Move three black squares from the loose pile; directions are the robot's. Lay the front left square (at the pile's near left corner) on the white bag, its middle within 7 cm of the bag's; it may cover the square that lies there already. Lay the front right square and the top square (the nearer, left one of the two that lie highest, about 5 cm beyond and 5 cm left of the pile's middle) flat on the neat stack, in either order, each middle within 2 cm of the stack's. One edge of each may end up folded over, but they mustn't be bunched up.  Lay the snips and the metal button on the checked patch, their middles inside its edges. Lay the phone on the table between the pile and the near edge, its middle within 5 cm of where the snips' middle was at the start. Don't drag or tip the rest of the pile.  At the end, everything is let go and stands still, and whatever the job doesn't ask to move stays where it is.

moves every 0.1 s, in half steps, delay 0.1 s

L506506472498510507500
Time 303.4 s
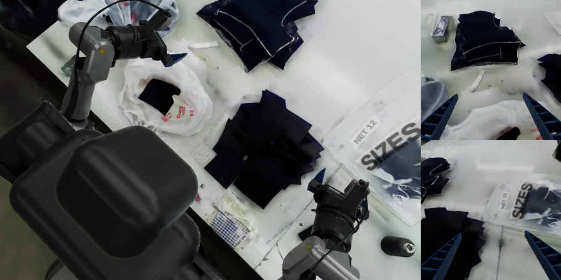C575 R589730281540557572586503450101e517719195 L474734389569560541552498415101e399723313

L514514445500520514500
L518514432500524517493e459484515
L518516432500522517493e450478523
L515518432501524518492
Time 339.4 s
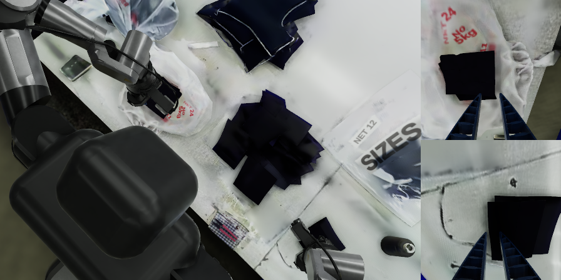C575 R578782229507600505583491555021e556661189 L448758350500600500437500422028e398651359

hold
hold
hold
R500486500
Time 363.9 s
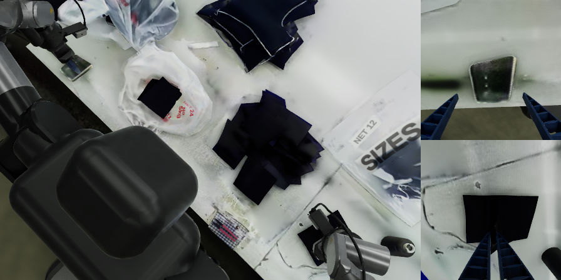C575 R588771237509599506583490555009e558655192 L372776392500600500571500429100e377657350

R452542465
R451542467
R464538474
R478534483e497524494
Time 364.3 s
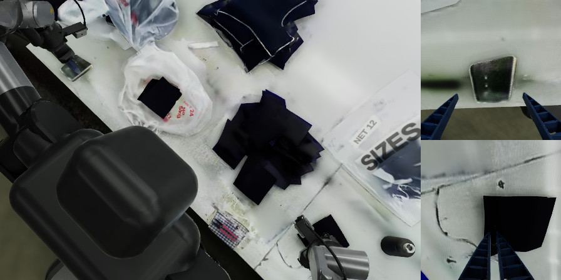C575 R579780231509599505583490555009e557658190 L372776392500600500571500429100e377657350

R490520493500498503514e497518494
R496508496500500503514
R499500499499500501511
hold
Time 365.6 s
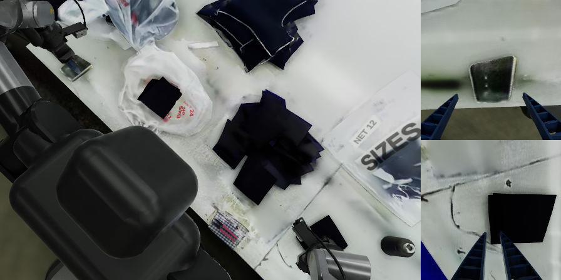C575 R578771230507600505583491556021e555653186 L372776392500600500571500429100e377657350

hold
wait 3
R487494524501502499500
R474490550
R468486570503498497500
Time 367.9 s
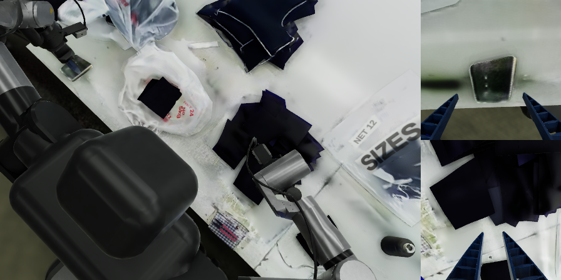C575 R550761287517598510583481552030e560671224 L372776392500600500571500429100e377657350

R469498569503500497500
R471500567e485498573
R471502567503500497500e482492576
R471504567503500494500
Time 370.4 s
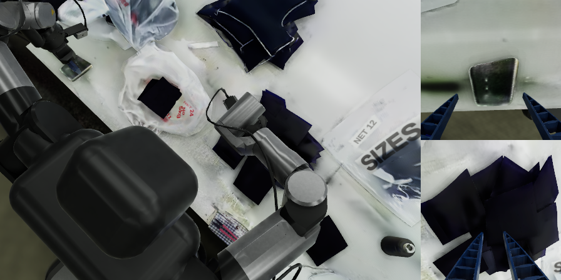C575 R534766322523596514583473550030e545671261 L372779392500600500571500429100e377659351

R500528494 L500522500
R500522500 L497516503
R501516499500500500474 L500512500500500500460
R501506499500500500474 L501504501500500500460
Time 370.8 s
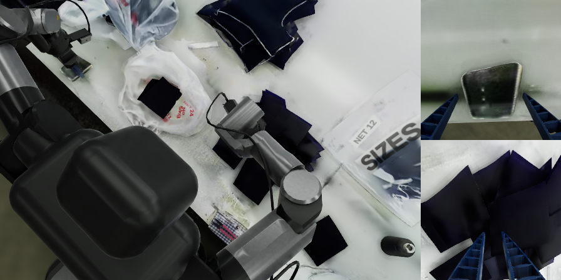C575 R534772322522597513583474550020e544674262 L373785392500600500571500429094e379664351

R501502499500500500486 L500500503500500500460
R501502499500500500492 L501500501500500500460
R501502499500500500492 L501500501500500500460
R501502499500500500492 L501500501500500500460
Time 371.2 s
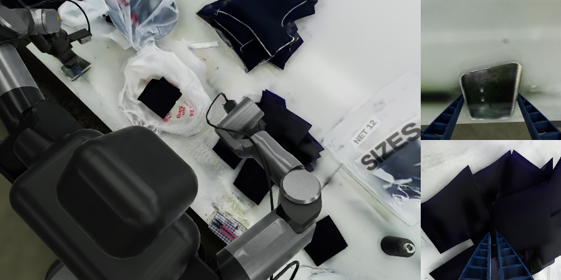C575 R534772322522597513583474550008e544674262 L373785392500600500571500429080e379665352

R500490500 L503490503
R500478500 L503480503
R506450506 L508464511
R513430510 L517454520
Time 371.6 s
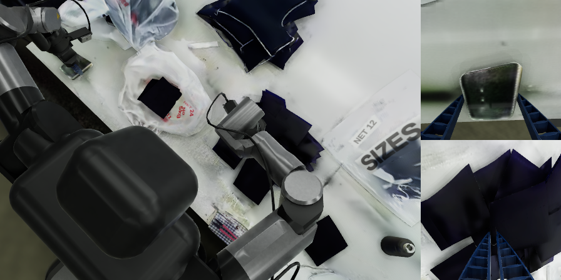C575 R534768321522597513583475550008e545672261 L374781393500600500571500429080e379662352

R511450511 L514468517
R504482507 L503488506
L497500497
hold
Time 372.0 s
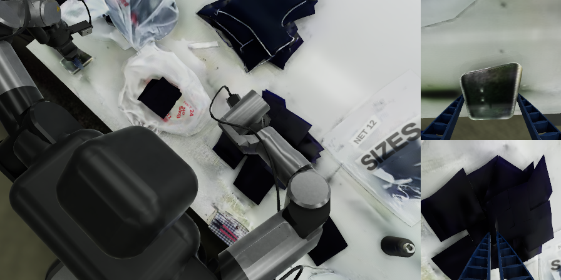C575 R536762323522597514583474550008e546668261 L376778395500600500571500429080e379659352

hold
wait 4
R514474495507500499492 L514478486500504500490
R530450491511500497492 L530458474500506500490
R544436491514502497492 L543450472500508497490
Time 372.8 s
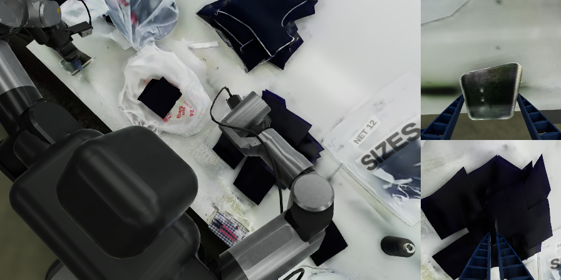C575 R538758321523596517583472549009e549666257 L378774392499600500569500428080e377655351

R543438489514502497492 L543452472500510497490
R546442484516500496492 L543452470501508499490
R547446480517500497492 L543452467501508499490
R550456471513502499492 L547458465500510500490
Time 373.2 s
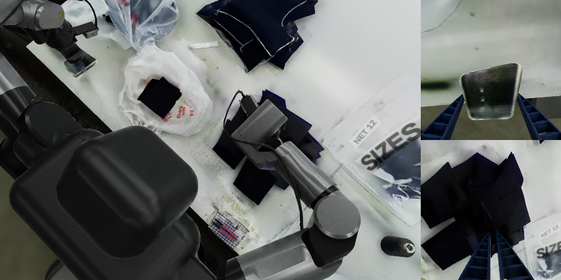C575 R546747318524594525582466546009e555659247 L385765386500600500566500425080e374645347

R553462465508502500492 L550460465500510500490
R553474460500502503492 L554466464500512497490
R553484454496504504492 L553470463500514497490
R553492451496506504492 L556476460501518499490
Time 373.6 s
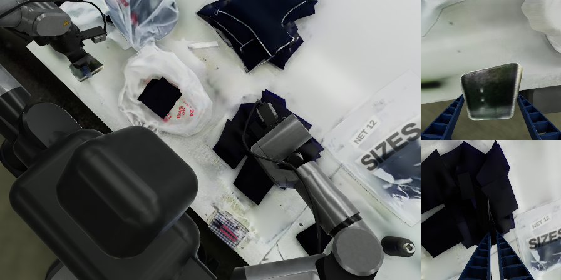C575 R556741311524593527583466544009e560654235 L394758378499600499560500420080e372639344

R553498449496506504492 L557480458501522499490
R552504447496504504492 L559486457500524497490
R553506446496506504492 L557488458500522497490
R552508444494506506492 L557494456500522500490
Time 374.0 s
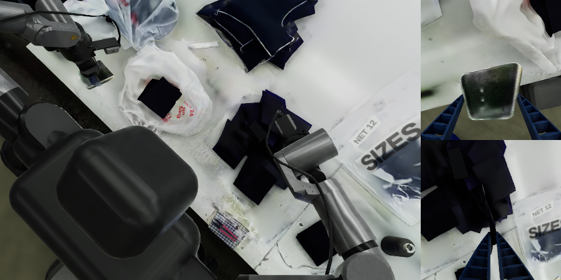C575 R568740299521595523585470543009e562652223 L406754368500600500547500412080e372637343

R552510444494506506492e504508452 L557498456500522500490
R553508446496506504492e502508453 L560500453500522497490
R552508444496506504492 L559498454500522497490
R552508444496506504492 L559498454499522499490
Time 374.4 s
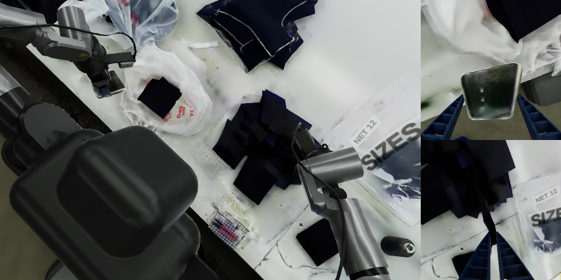C575 R578742288519596519587475542009e562652215 L416754359499600500533500406080e374639345

R553506446496506504492 L559500454499522499490
R553506446494506506492 L559500454500522497490
R552508444494506506492 L559500454500522497490
R552508444494506503492 L559498454500522500490
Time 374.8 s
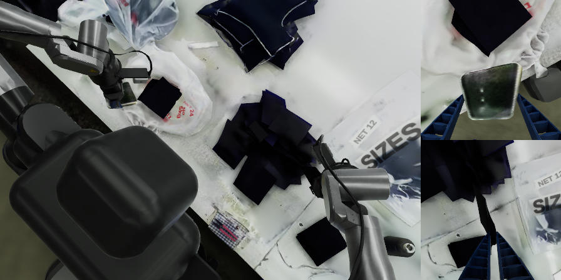C575 R586743279516598515589479541009e562651209 L426754351500600500521500402080e378643349

R552508444494506503492 L557498453500522500490
R552508444496506504492 L559500451500524497490e534546526
R553508443496506504492 L557500453500524497490e535552525
R553508443494506503492 L556504449499522499490
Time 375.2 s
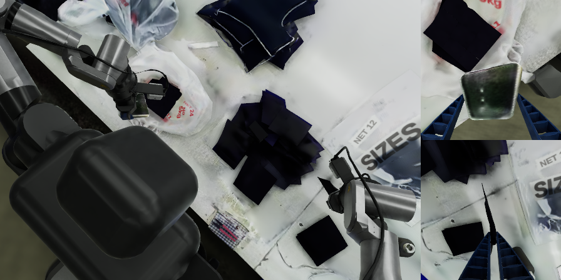C575 R596744268513599511590484540009e561652206 L437754342499600501505501400080e385650354

R553506443493506504492e499518490 L555504450499520499490
R552506441494506506492e499520493 L555504450499520499490
R549510444496506504492 L553506449499520499490
R543516441493506504492 L552508447499516499490
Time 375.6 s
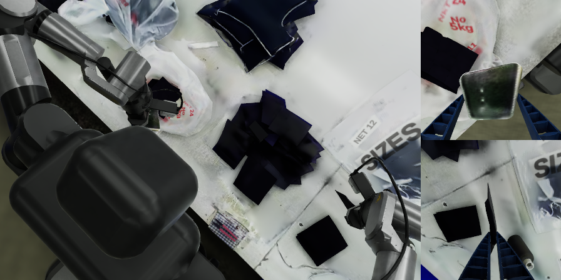C575 R607745257510599507592488538009e561654204 L447756332499600500492500400080e396660359

R536518440494506506492 L549508447499510499490
R509530446496506504492 L549510447500508500490
R485540453 L547512448500508500490
R462546464 L548514446499508499490e588518499
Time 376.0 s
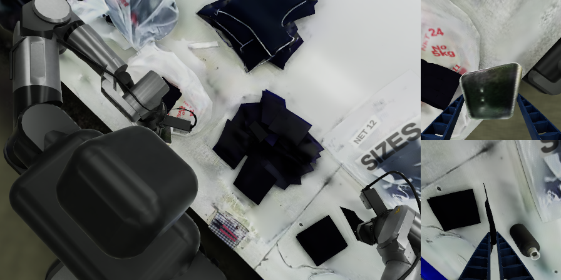C575 R611751246508600504593492535009e561656202 L458758320499600500484500401080e413670360

R455546468 L545516446500508500490e589508494
R450544474 L543516450501510499490
R450542474 L543516450501508499490
R450544474 L543516447500508500490e584510477
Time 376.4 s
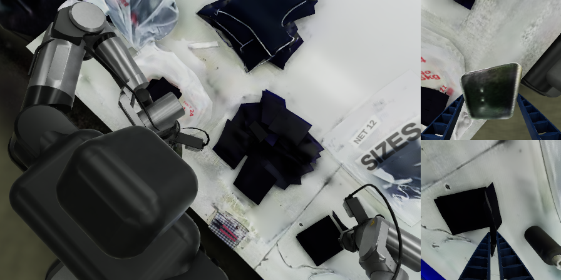C575 R601759241508600504593491535009e559656197 L466761310500600500480500402080e430674358

R451544475 L545516446500508500490e585500473
R449544477 L542518451500508500490
R449544477 L540522447500508500490
R448544475 L539528448
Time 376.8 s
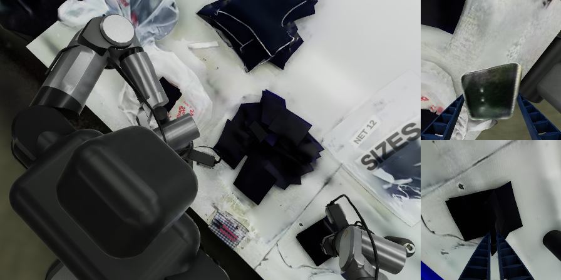C575 R593767238508600504593491535009e558656193 L474765300500600500475500403080e443676353

R448544475 L538532450500504500490e563512459
R448544475e493518482 L533540454e557510458
R448544475e492520483 L533542457
R462540484 L532544458
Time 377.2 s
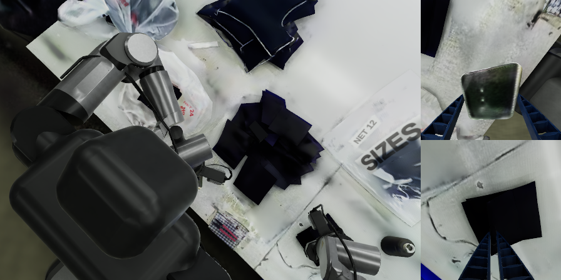C575 R583775234508600503593491535009e557658191 L482772290500600500473500404080e454681345

R476534490 L530546457
R490518496500500500514 L516540473
R496508496500500500512 L503532489
R500488497500500500509 L499528499
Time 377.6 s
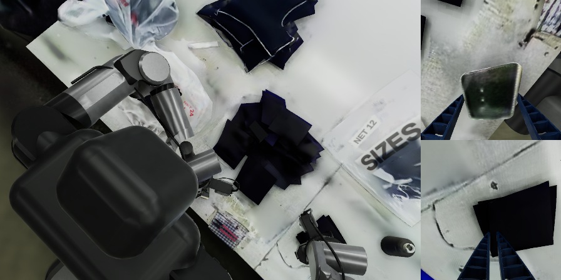C575 R579780232508600503593492535019e557660190 L486781284500600500473500404080e460687337

R500474497 L500526497
R523466483 L499516499500500500522
R543464472 L499506499500500500522
R559464463 L500500497499500499519
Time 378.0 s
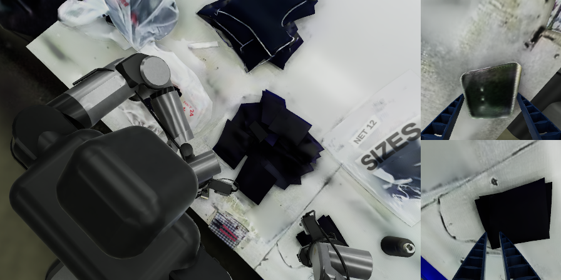C575 R581776230506600503593493536019e556658188 L486784284500600500473500404090e459689336

R561466466
R566468470506504506519 L499486499
R565470473507508513519 L499470499
R563472476506512509523 L503448497
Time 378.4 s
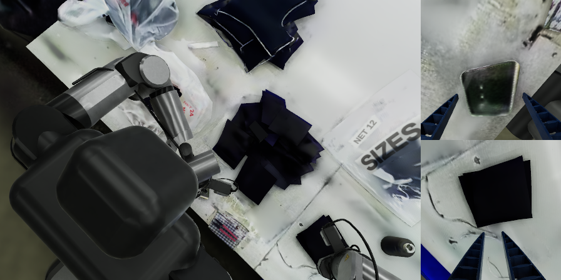C575 R594768223501600506594497534036e555655187 L486782284500600500473500404100e459687337

R546478484506510506514 L504440499
R531482486504508504508 L504446499
R524486488501508504500 L504458499
R521484490500510503500 L504478499
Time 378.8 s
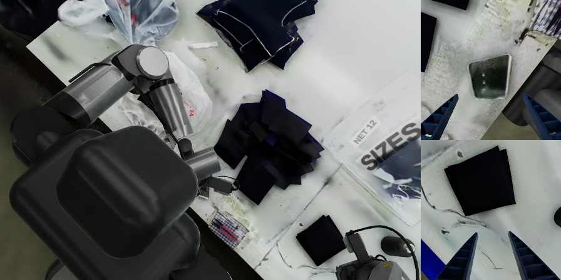C575 R601764220497600508596500528050e556655188 L486772284500600500473500404100e460682339

R518482493500510500500 L503492500e511476500
R517480495500508497500 Le513476499
R514484495500508497500
R511486497500506500500
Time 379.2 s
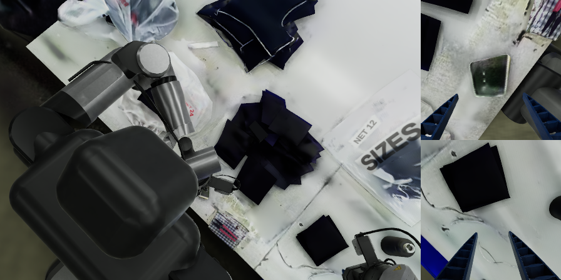C575 R604761218498600508597500522050e556655188 L486771284501600500473500404100e462679339

R510488496500506500500
R510490499
R509490497500504500500
R510490496500506500500 Le509486497
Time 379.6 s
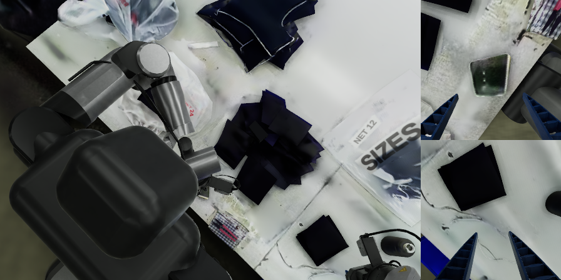C575 R605760218498600508598500520050e556655188 L486771284500600500473500404100e462679339

R509492497 Le509486497
R503496500
hold
hold
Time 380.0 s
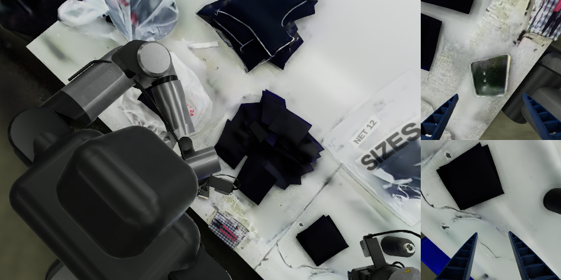C575 R606759217498600508598500518050e556655188 L486770284501600500473500404100e462677339

hold
hold
hold
hold
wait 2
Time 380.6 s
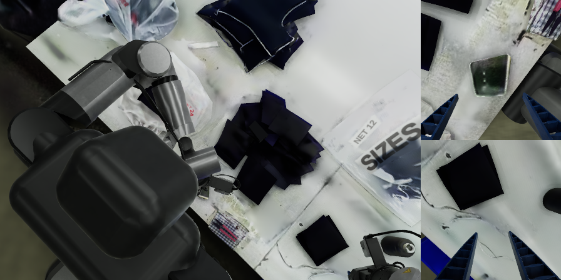C575 R606758217498600508598500518050e556654188 L486771284501600500473500404100e462677339

hold
hold
hold
hold
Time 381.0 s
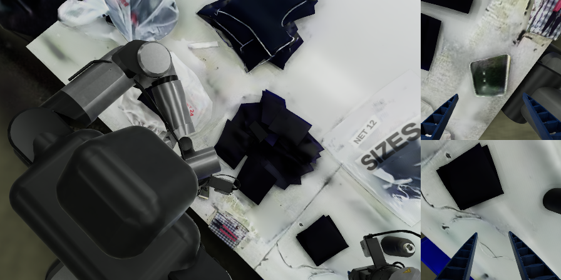C575 R606758217498600508598500518050e556654188 L486771284501600500473500404100e462677339

hold
hold
hold
hold
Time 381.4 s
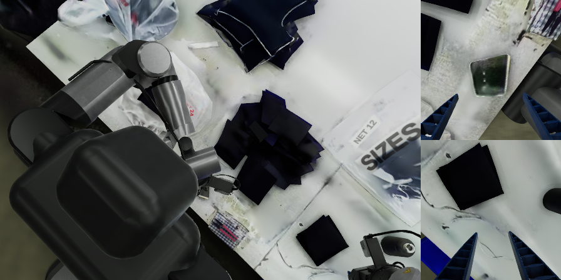C575 R606758217498600508598500518050e556654188 L486771284501600500473500404100e462677339

done
